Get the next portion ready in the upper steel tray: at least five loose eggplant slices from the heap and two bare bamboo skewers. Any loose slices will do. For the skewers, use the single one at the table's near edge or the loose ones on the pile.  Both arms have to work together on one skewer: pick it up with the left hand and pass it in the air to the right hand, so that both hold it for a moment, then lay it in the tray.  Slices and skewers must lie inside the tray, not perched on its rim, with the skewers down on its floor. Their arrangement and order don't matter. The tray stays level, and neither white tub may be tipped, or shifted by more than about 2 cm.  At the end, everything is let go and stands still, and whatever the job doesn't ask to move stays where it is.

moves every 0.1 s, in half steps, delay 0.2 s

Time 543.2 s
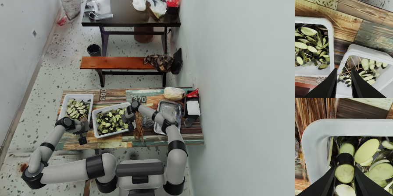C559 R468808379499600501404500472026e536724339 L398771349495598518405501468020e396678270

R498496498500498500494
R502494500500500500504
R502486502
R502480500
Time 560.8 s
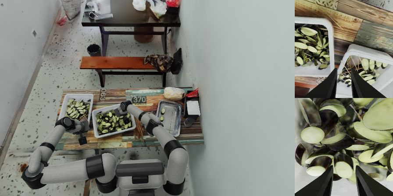C559 R450809401486594531412503452031e513722337 L398771349495598518405501468020e396678270

R504504500500502498488
R502502500500500500494
R500502498500500500494
R498498498500500500494
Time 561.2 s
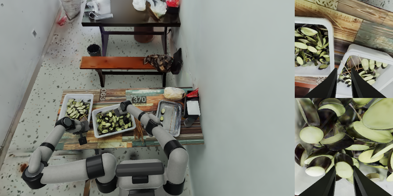C559 R450809401487594532412503453024e513722336 L398771349495598518405501468020e396678270

R498496498500500500504
R498494498
R498490500
R498482502
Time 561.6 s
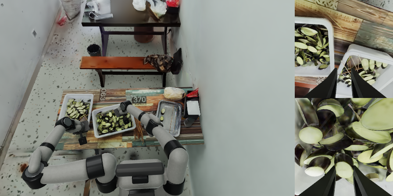C559 R450809400486594532412503453024e513722337 L398771349495598518405501468020e396678270

R498476502
R500480504
R504488508
R506496506
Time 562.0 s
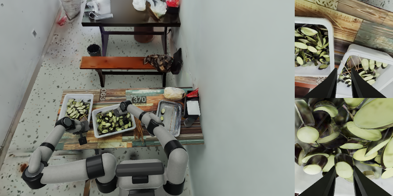C559 R449807399485594531412502453024e515722337 L398771349495598518405501468020e396678270

R506496506
R504496504
R504496504
R502496504
R502498504
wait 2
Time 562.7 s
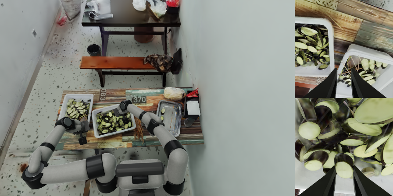C559 R449806400486594531412502453024e515722337 L398771349495598518405501468020e396678270

hold
hold
R514478501
R528458500
R578462506502506498500
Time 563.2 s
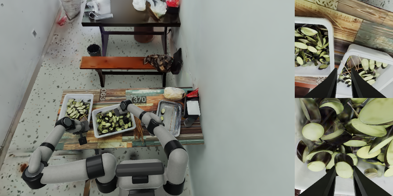C559 R450806400486594531412502453024e517721337 L398771349495598518405501468020e396678270

R622482509502512496500
R652502510500524496500
R654508510500532498500
R642512504500532498500
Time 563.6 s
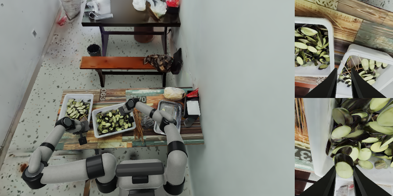C559 R464799400487594532410502457024e535720339 L398771349495598518405501468020e396678270

R638516502500532498500
R636522499500532498500
R636528497498532498500
R637536491496532500500
